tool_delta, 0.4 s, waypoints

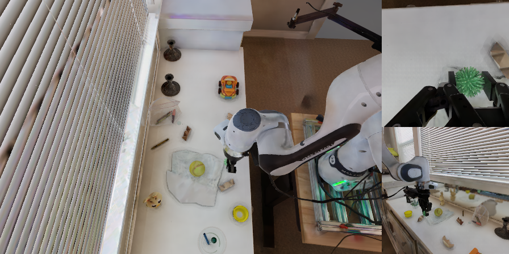R 149 905 305, 0 100 0, -10 0 -99, 40. Camera 989, 0 89 45, 100 0 0

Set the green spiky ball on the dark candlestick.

R410383476500485500461
